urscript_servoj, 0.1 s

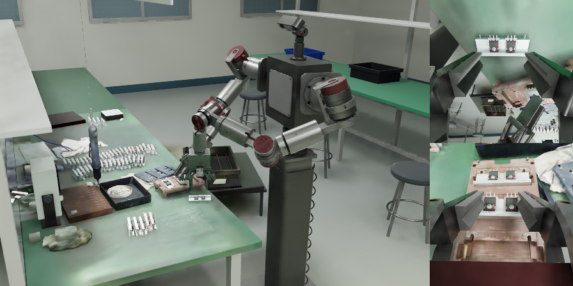R joints 141 -93 -129 -83 2 88 50, 474 -61 64, 69 17 -71, 16 -98 -8, 44. L joints 21 92 -46 -52 -61 91 -130, 431 95 69, -9 -35 -93, 96 -27 0, 54. Camera 930 1679 871, -32 -88 -34, -94 34 0
servoj([2.4692, -1.6260, -2.2449, -1.4427, 0.0361, 1.5333, 0.8675]) # right
rq_move(118) # right
servoj([0.3717, 1.6125, -0.8036, -0.9073, -1.0637, 1.5934, -2.2727]) # left
rq_move(88) # left

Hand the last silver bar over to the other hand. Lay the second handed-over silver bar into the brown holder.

servoj([2.4618, -1.6234, -2.2472, -1.4364, 0.0350, 1.5222, 0.8706]) # right
rq_move(163) # right
rq_move(81) # left
